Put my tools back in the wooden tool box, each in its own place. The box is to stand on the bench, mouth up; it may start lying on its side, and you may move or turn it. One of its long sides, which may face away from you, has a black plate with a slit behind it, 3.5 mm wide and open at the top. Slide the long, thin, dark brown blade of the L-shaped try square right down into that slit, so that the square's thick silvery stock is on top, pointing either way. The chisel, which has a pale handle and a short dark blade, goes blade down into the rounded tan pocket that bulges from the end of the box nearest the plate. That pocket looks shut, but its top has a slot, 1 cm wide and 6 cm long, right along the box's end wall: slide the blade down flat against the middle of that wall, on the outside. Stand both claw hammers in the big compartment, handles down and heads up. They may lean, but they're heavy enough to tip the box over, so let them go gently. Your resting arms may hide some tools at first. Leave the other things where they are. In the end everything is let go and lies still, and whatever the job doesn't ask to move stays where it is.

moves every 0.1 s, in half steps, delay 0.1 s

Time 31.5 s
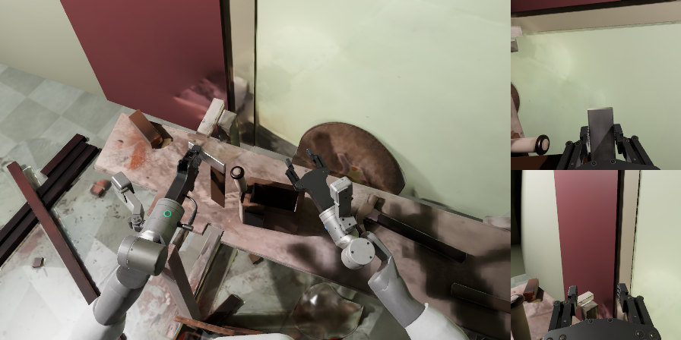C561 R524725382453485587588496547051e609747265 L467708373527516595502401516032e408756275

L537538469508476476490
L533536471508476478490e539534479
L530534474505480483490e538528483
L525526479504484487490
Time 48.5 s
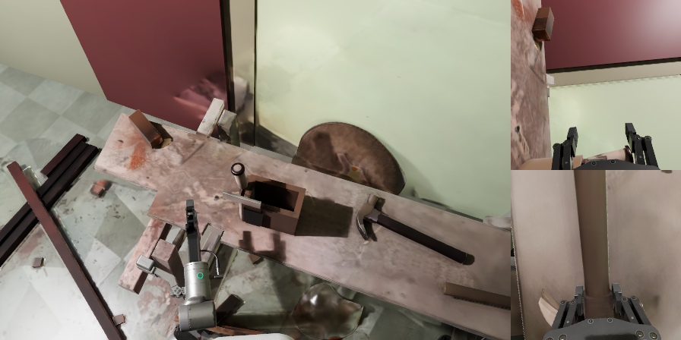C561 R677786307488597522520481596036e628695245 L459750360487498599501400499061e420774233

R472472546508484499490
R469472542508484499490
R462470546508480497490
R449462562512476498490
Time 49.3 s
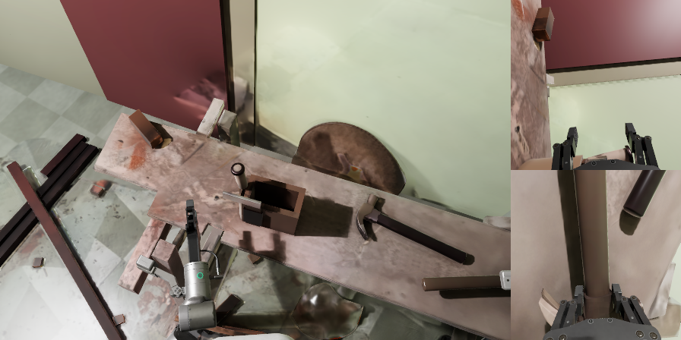C561 R662777322485595526495473596036e628693244 L459750360487498599501400499061e420774233

R469468540510486498490
R468468536510486498490
R459464544512484498490
R445458557516480497490
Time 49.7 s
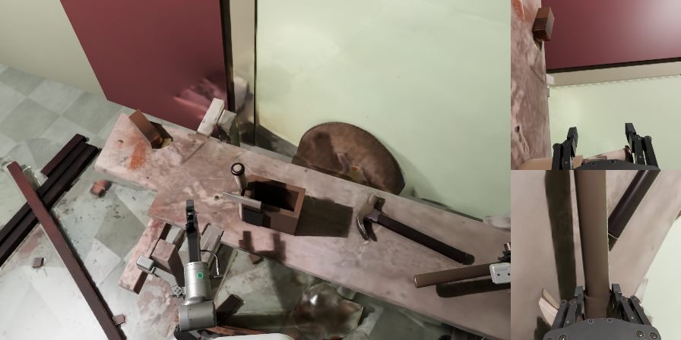C561 R655772329483594529483468593036e628693243 L459750360487498599501400499061e420774233

R465468539512486498490
R464468537512488498490
R457460543514484497490
R445450553516480499490
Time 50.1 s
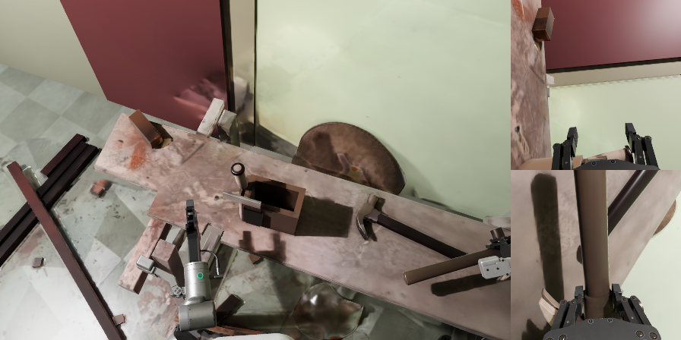C561 R647768336482593533473463589036e628693243 L459750360487498599501400499061e420774233

R465462539512488498490
R462464538512488498490e498494502
R457458541516484497490
R446452547518482497490
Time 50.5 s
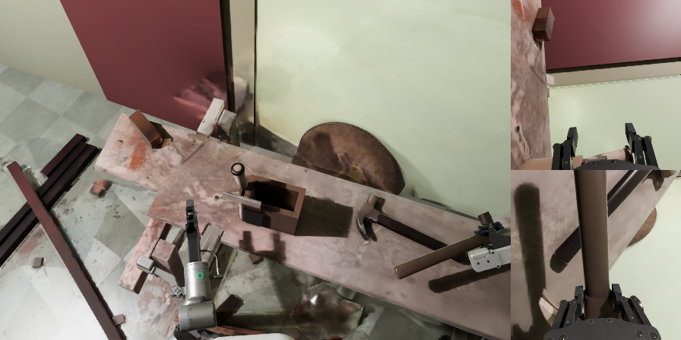C561 R639761344480590539463456582036e628694244 L459750360487498599501400499061e420774233

R465468531511488496490
R449454544516484497490
R431438558521478494490
R407422570529474495490
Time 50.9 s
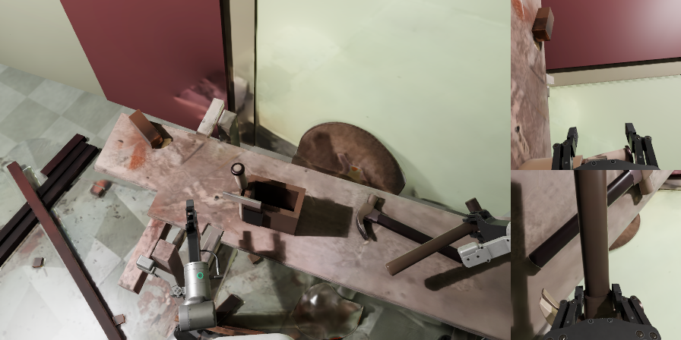C561 R630755351479588543452452574036e628696245 L459750360487498599501400499061e420774233

R408422566529474495490
R408422564529474495490
R406420562529476495490
R405416560531476494490
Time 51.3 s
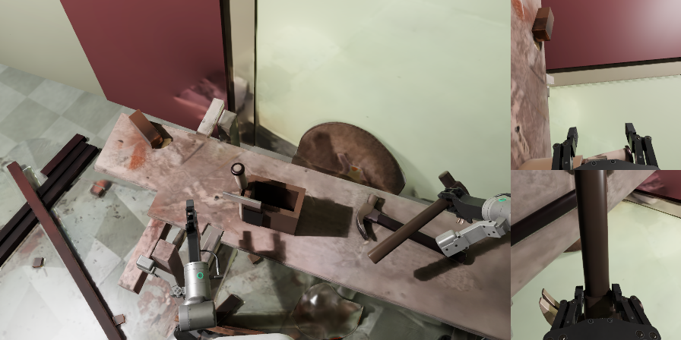C561 R613743363475581553438444555036e627706251 L459750360487498599501400499061e420774233

R405416558531476494490
R404416552531478492490
R402416551531478492490e485520550
R401418547531478490490e483510550
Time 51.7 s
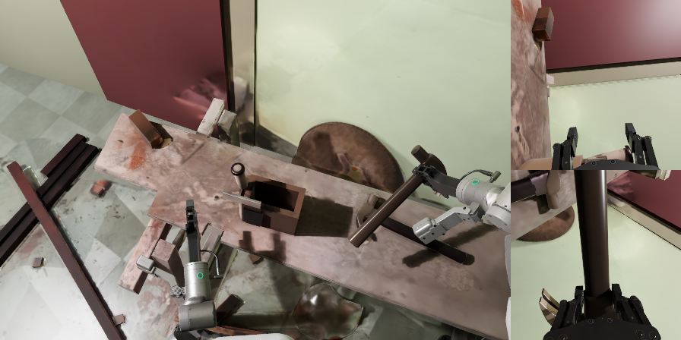C561 R595730373471571564427440534036e625716261 L459750360487498599501400499061e420774233

R402418545531480490490
R397418539529480491490
R397420535528480489490
R412430529524484489490
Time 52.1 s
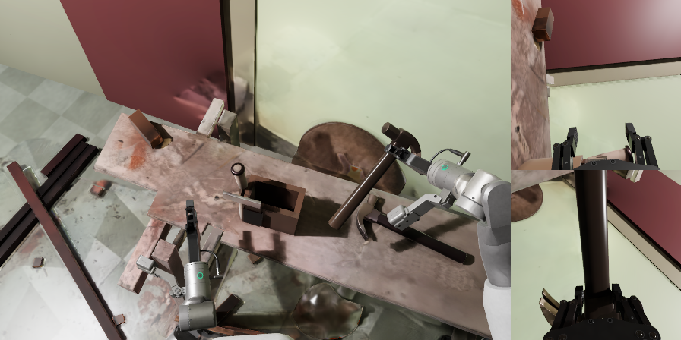C561 R576717382467562572419443513036e620718271 L459750360487498599501400499061e420774233

R425440522521488492490e481492538
R432446519519490492490e484486534
R454458513513492495490
R451460511513492495490
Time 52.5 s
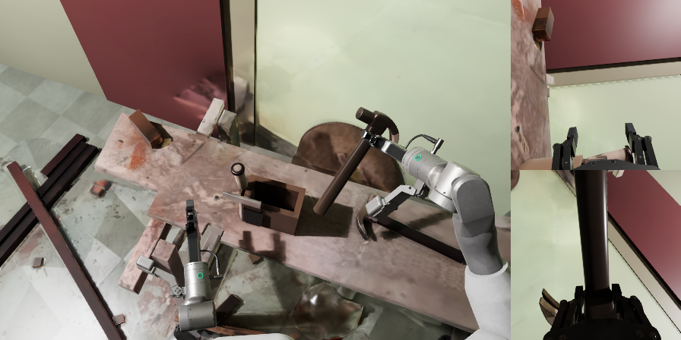C561 R562709386465555576415447499036e616718280 L459750360487498599501400499061e420774233

R444458515517492491490
R427452514519488490490
R449462508513490495490
R448466506513492494490e486486521
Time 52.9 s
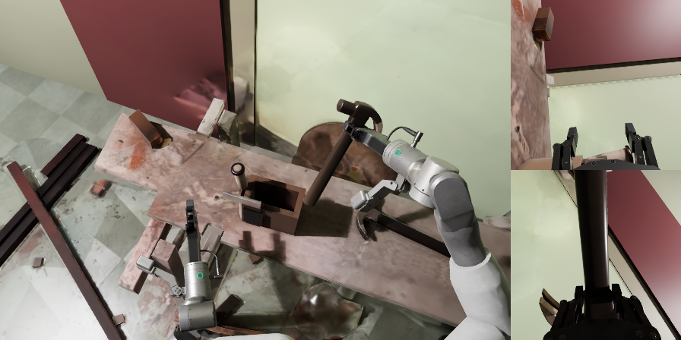C561 R552703389464550579412453490036e611718286 L459750360487498599501400499061e420774233

R441464509516492489490e481484528
R422458508518488488490
R448466506513492494490
R446474504511492494490
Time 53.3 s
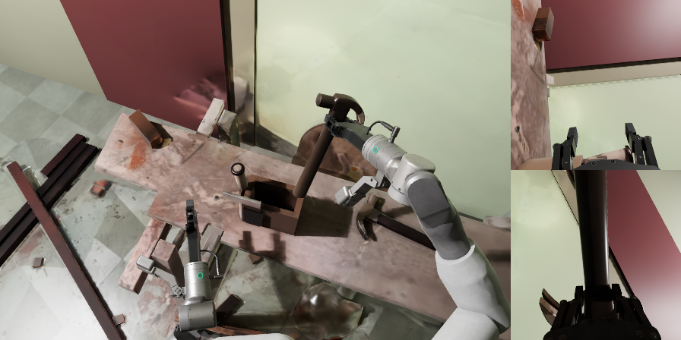C561 R541699391463546581410461481036e607716292 L459750360487498599501400499061e420774233

R438474505514492489490
R419474503516488487490
R445476500513492492490
R444482496511492492490
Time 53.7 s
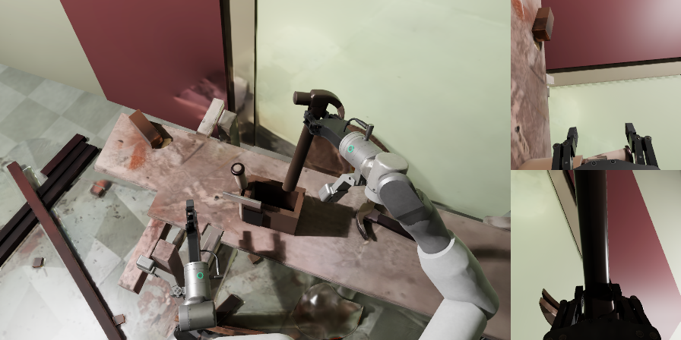C561 R529697392462543582408470474036e601716297 L459750360487498599501400499061e420774233

R436486498512492490490
R422488494512490488490
R444488494511492492490
R456490494509494494490
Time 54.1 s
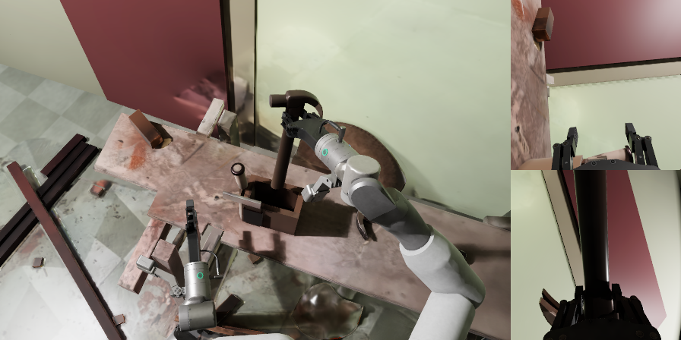C561 R518696392461540583408479467036e596716301 L459750360487498599501400499061e420774233

R462494495507496495490
R460496491505496495490
R468490494507498495490
R477488494508498497490
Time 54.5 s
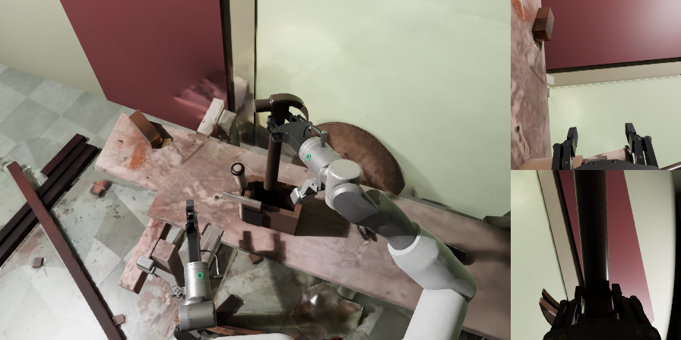C561 R510698391461540583408484464036e593716303 L459750360487498599501400499061e420774233

R479488496506498499490e497488505
R483490497504498499490
R485488497
R485488497504498497490
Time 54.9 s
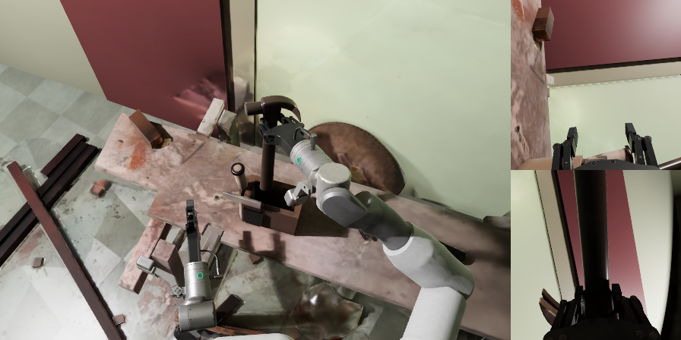C561 R507699390460539583408487462036e591715304 L459750360487498599501400499061e420774233

R483488497
R490488500
R498486500
R500486502
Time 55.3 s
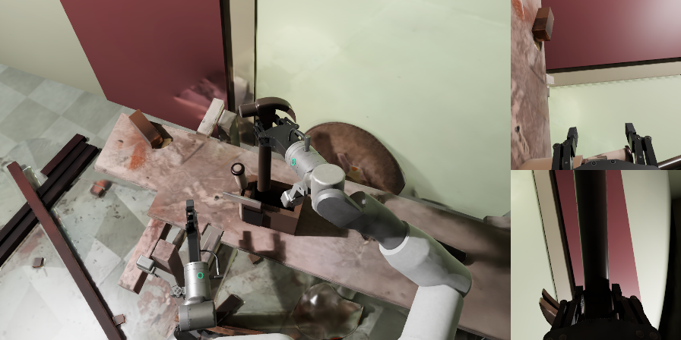C561 R504699390460540583409489461036e590714305 L459750360487498599501400499061e420774233

R500486502
R500486500
R500486500
R500488500
R500490500
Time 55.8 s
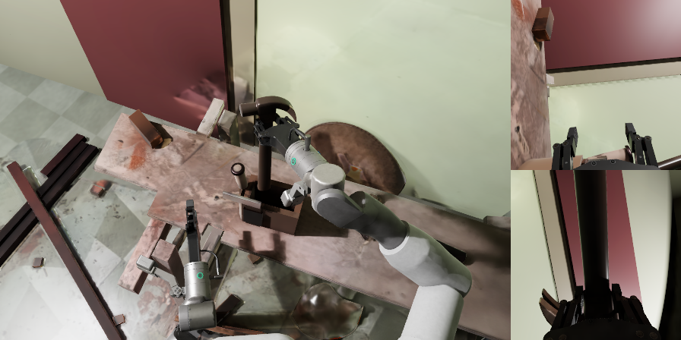C561 R504698390460539583408489461036e590714305 L459750360487498599501400499061e420774233

R500494500
hold
hold
hold
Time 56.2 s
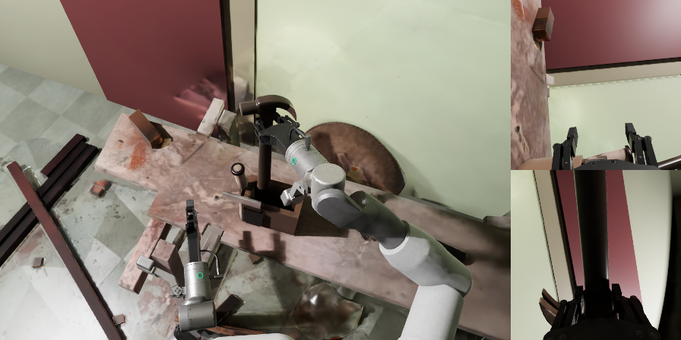C561 R504698390460539583408489462036e590714305 L459750360487498599501400499061e420774233

R498516500
R498532500
R498548498
R500554500496500501490
R497566496
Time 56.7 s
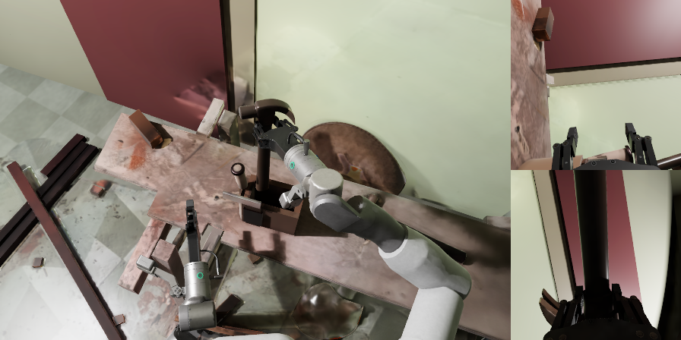C561 R504702390460538584409488461036e591717304 L459750360487498599501400499061e420774233

R495580493
R494588489
R494584489
R496574491
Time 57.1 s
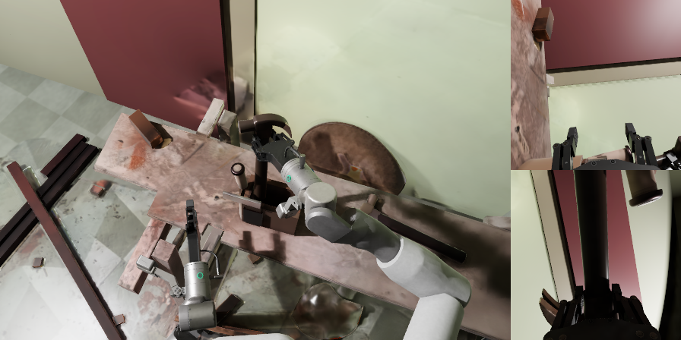C561 R503715389460537584409488462036e593723301 L459750360487498599501400499061e420774233

R497564492
R497552494
R497542494
R499530494
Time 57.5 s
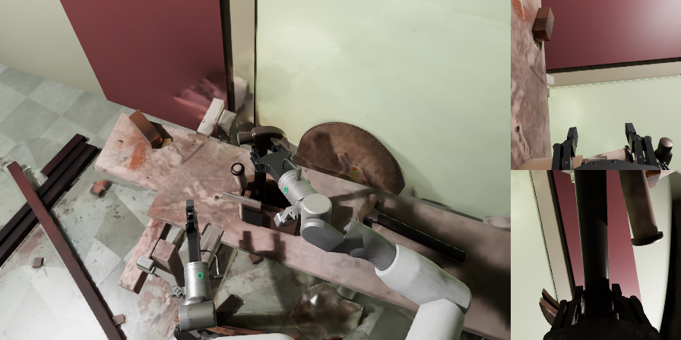C561 R502725388460538583409488462036e594727298 L459750360487498599501400499061e420774233

R499526496
R499524496
R499526496
R499526496
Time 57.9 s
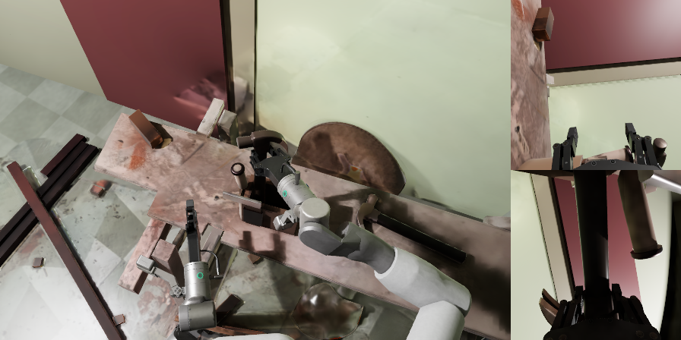C561 R502728387460538583409487462036e595729297 L459750360487498599501400499061e420774233

R499524496
R501524496
R501520496
R502514498
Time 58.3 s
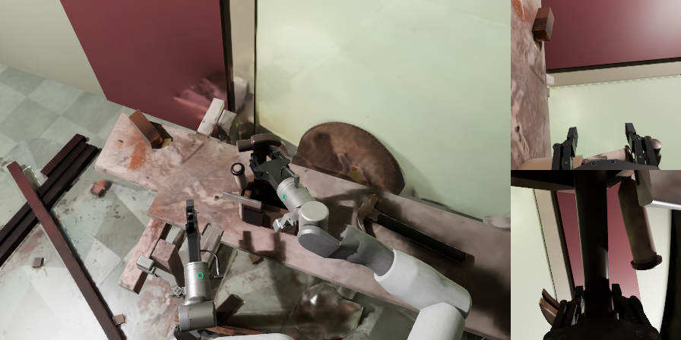C561 R502731387460538583409487462036e595730297 L459750360487498599501400499061e420774233

R500510498
R500508498
R500508498
R500508500
R500506500
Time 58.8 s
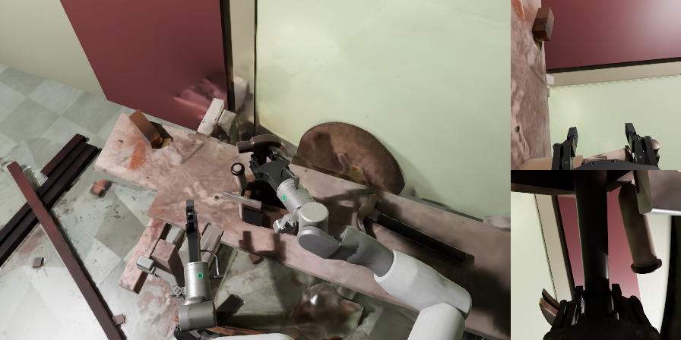C561 R502732387460538583409488462036e595730296 L459750360487498599501400499061e420774233

hold
hold
R502502500500500500516
R500502500500500500516
R500502500500500498514
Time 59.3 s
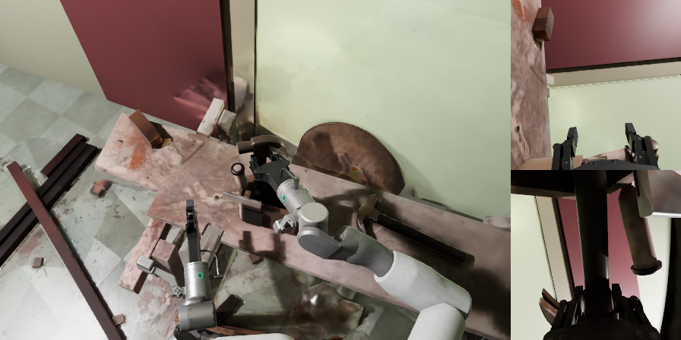C561 R502732387460538583409487461042e596730296 L459750360487498599501400499061e420774233

R502504500
hold
hold
hold
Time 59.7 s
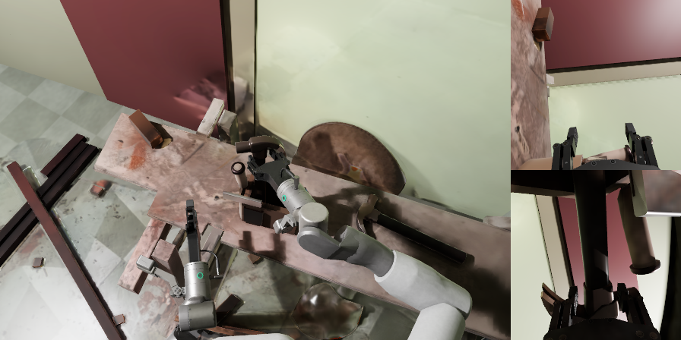C561 R502732387460538583409488461050e596730296 L459750360487498599501400499061e420774233

R511504472498500500506
R522504445498500500506
R518502456
R519488460
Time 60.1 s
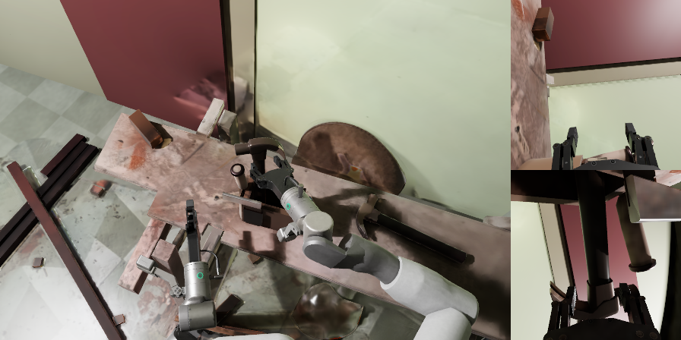C561 R504733381460539583408488462055e599730293 L459750360487498599501400499061e420774233

R525476451
R539496479496492491500
R545526512490484479500
R560538529487482474500
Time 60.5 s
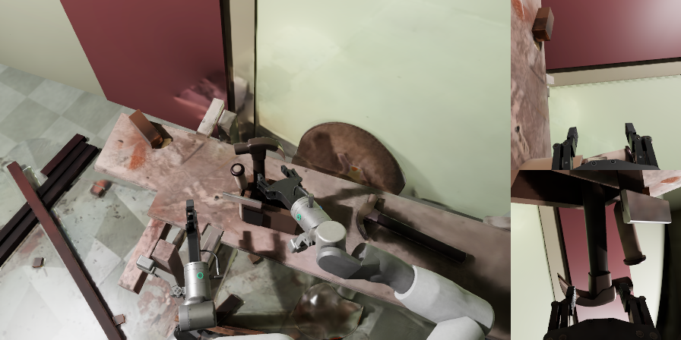C561 R509732375458543580410491457055e605728289 L459750360487498599501400499061e420774233

R562538525485482474500
R544526516491492483500
R543526510491492483500
R549540501486484478500
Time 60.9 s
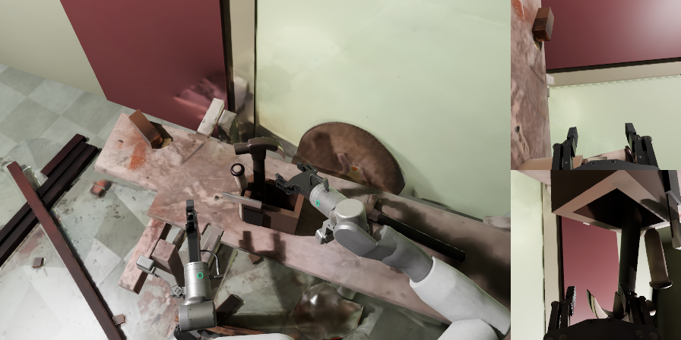C561 R519739378457556571414500448055e609722287 L459750360487498599501400499061e420774233

R546528506490490481500
R545528502489490484500
R550538495484486481500e515458495
R549532499488492482500e515458495
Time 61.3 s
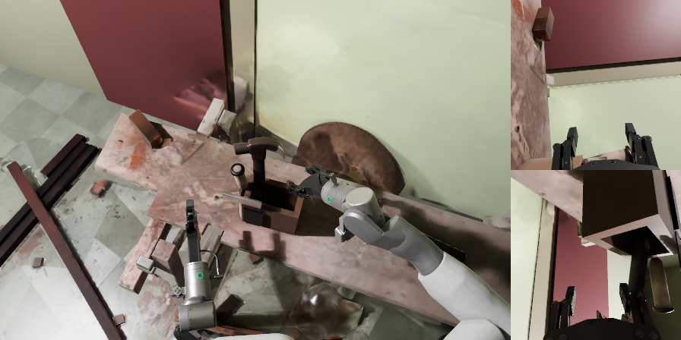C561 R527746378459568560421506439055e611718286 L459750360487498599501400499061e420774233

R550528497490492481500
R555536490486488478500
R551532492487492482500
R549530489487492484500e508458497
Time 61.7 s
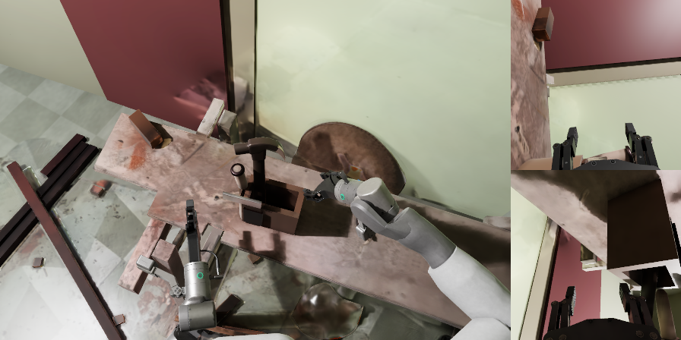C561 R538753377465578551427511433055e613711285 L459750360487498599501400499061e420774233

R556536485484488481500e508452497
R557530491488490480500
R555526488487492482500
R560532483482490481500
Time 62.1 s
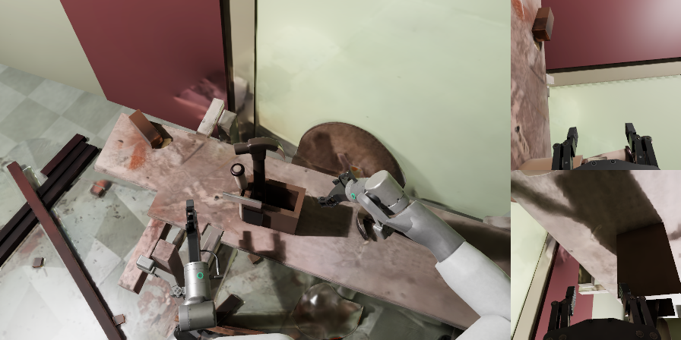C561 R547760374471587540434513426055e614704285 L459750360487498599501400499061e420774233

R560530485485492483500
R559526487487492484500e498458500
R562526484485490483500e494452503
R569522487485492483500
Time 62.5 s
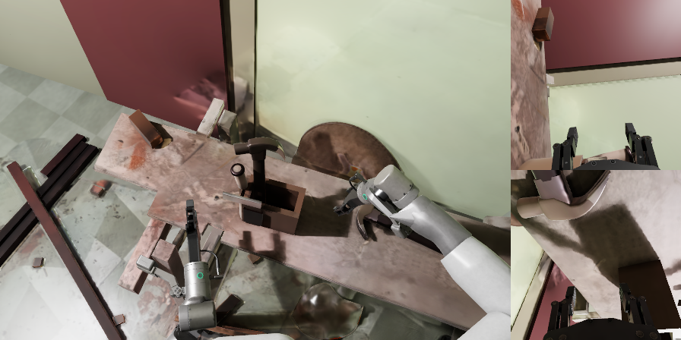C561 R559766370480594528441511420055e614698285 L459750360487498599501400499061e420774233

R565520490483490485500
R568520492483490483500
R564518494485492484500e479456516
R538510497490496492500e482460512
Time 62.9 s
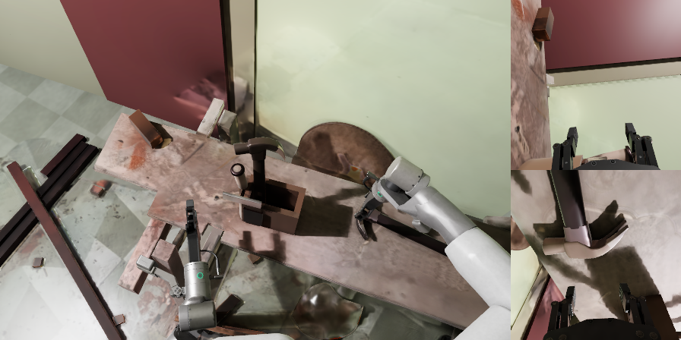C561 R572771368489598515448507415055e611692287 L459750360487498599501400499061e420774233

R538504499490496492500
R535504500491494494500
R535506502491496494500
R527506501493498495500e478474514
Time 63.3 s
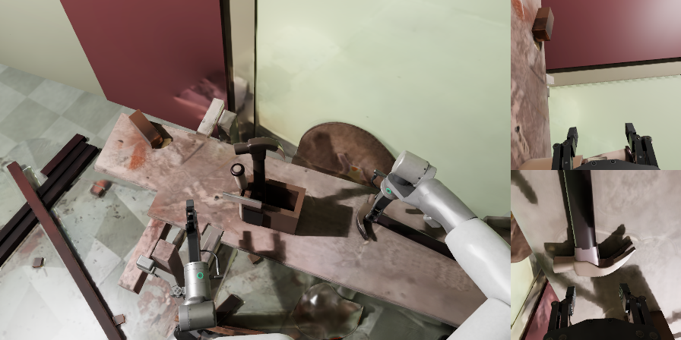C561 R580772368494599508451504413055e608686290 L459750360487498599501400499061e420774233

R520504500495498495500e478472512
R525500502495498493500
R518502501495498497500
R516504501495498497500
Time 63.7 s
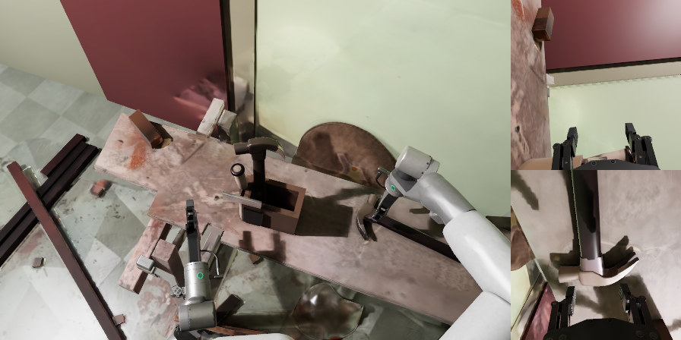C561 R584773368496600504452502412055e604683292 L459750360487498599501400499061e420774233

R516506497495498497500
R514506497495498497500
R508506497
R504504497
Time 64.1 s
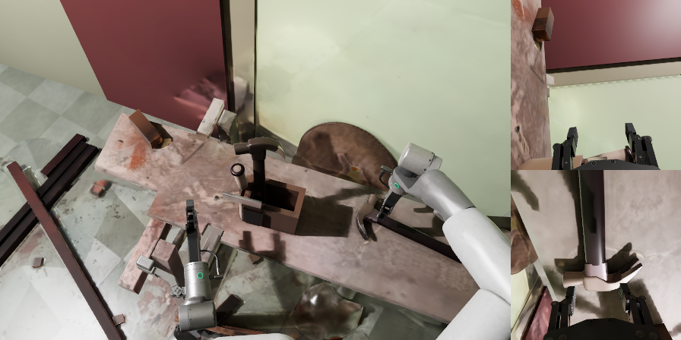C561 R586773368498600502453501412055e603683293 L459750360487498599501400499061e420774233

R501504496
R501504496
R499504496
R499504496
R500504498
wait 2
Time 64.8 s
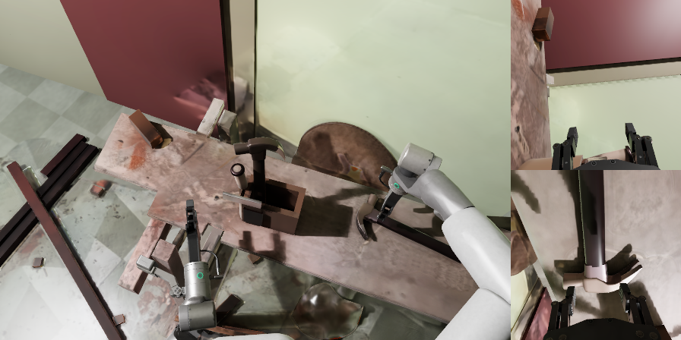C561 R586774368498600501453500412055e603683293 L459750360487498599501400499061e420774233

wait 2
R500530500
R500554500
R499552496
R498540498
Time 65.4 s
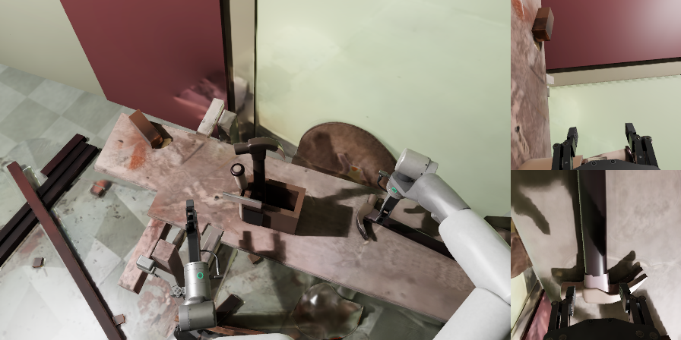C561 R587780368499600501454500411055e603686294 L459750360487498599501400499061e420774233

R496534503
R496532501
R496526503
R496520503
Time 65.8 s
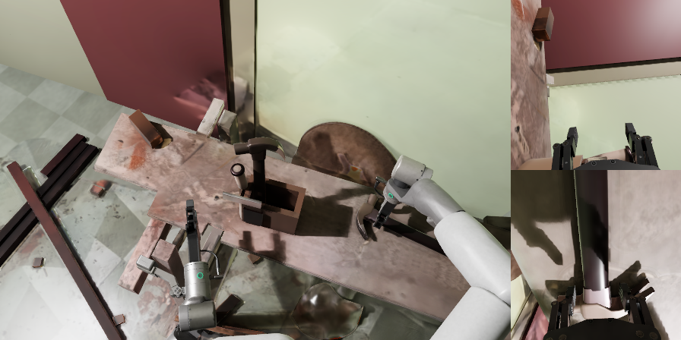C561 R587787368499600501454500411055e603689296 L459750360487498599501400499061e420774233

R496514503
R496512503
R496512503
R496514503
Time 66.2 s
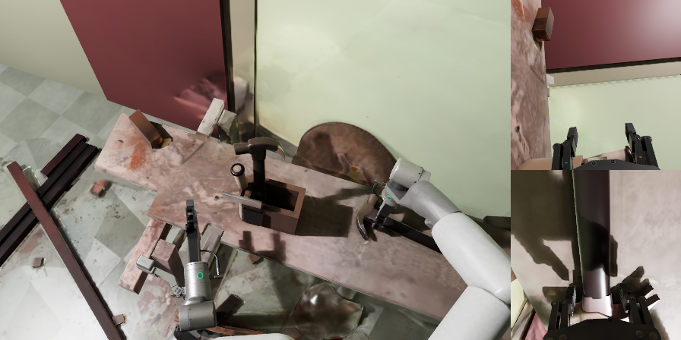C561 R587790368499600501454500411055e602691296 L459750360487498599501400499061e420774233

R496514503
R498508502
R498502502
R496500503
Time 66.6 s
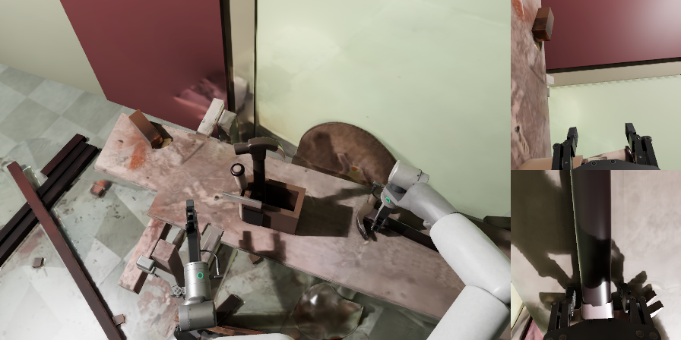C561 R587793367499600501454500411055e602692297 L459750360487498599501400499061e420774233

R496500503
R496498503
hold
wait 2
R500500502500498500460
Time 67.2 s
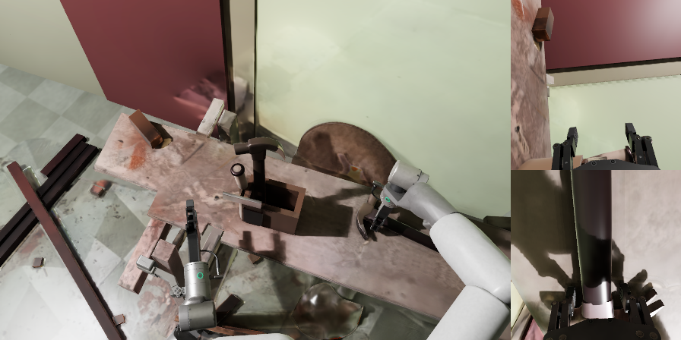C561 R586793368498600501454500411055e602692297 L459750360487498599501400499061e420774233

R500500500500498500460
R500500500500500500460
R502500498500500500465
R502500498500500500465
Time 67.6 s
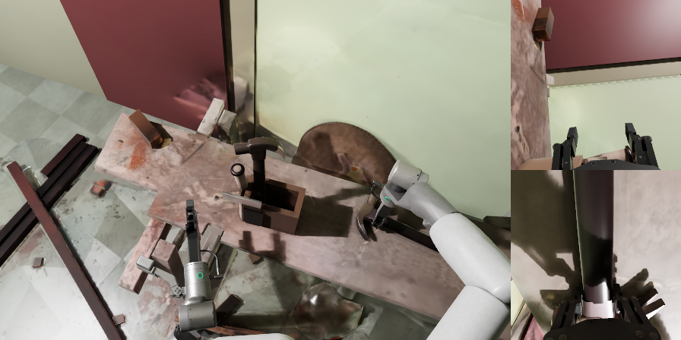C561 R586793368498600501454500411036e602692297 L459750360487498599501400499061e420774233

R500500500500500500465
R477460510504494509490
R455418519510488521490
R439390532516486530490
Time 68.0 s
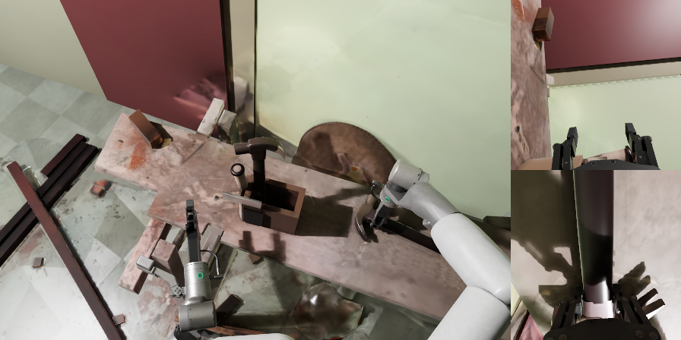C561 R584789368494600501457499410036e603691296 L459750360487498599501400499061e420774233

R433388535518486533490
R432392527519488535490
R432390519519490535490
R434392514521490535490
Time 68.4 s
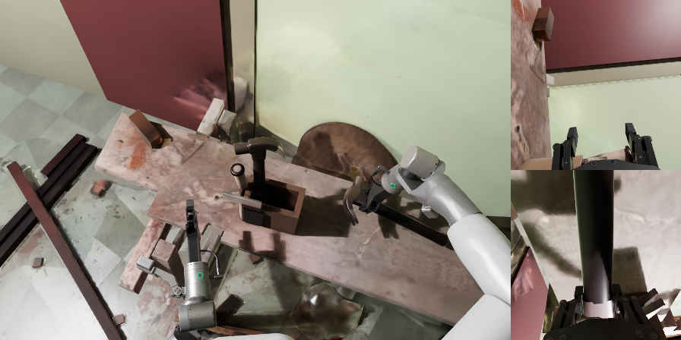C561 R571769372471595510465499406036e607686290 L459750360487498599501400499061e420774233

R433396510521490537490
R434400506521492537490
R436402506521494537490
R435400502521494537490
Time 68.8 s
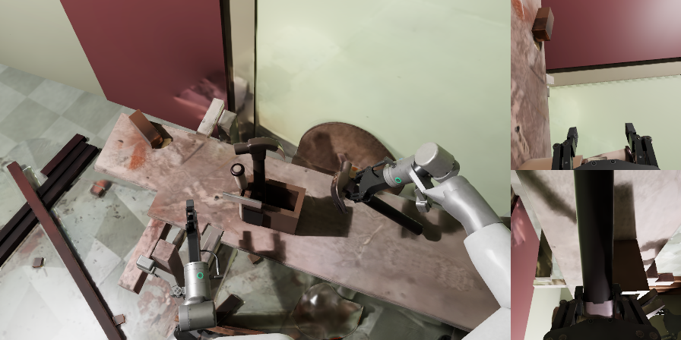C561 R558751373448583519470503405036e613686284 L459750360487498599501400499061e420774233

R436400498521494537490
R438396493521494537490
R439394491521494537490
R439390489523494536490
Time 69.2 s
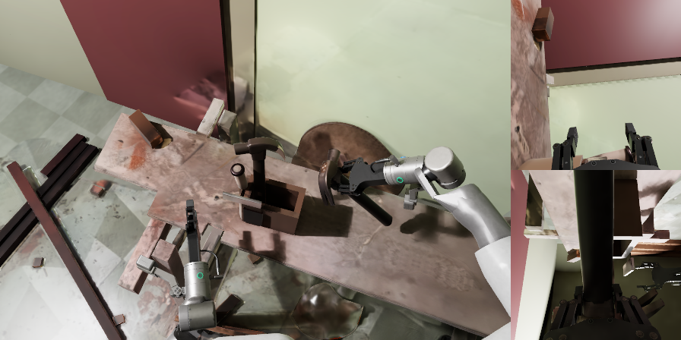C561 R545734372428565526473508404036e617688278 L459750360487498599501400499061e420774233

R440388485523496536490
R443386480523496536490
R447386475523494534490
R450390473523494534490
